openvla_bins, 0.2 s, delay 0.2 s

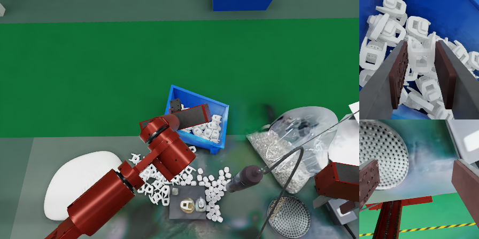R 378 217 596, -4 61 79, 98 17 -8, 59. L 23 -9 716, 24 -9 97, 93 -26 -25, 21. Camera 739, -1 -38 -92

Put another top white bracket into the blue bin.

128 128 128 128 128 128 162 128 130 130 129 128 128 47
